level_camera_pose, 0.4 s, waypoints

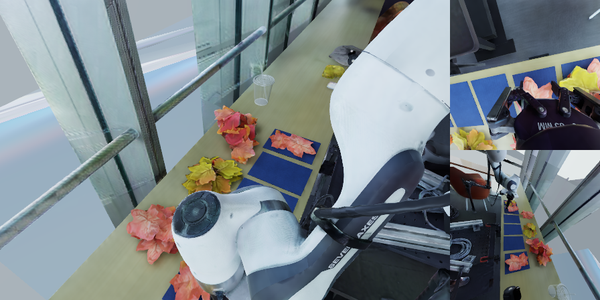R 20 638 201, 17 99 -1, -65 10 -75, 73. Camera 682, 0 68 73, 100 0 0
R505659300517599499435510425073

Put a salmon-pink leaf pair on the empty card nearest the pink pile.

R505665300516599500435510425049
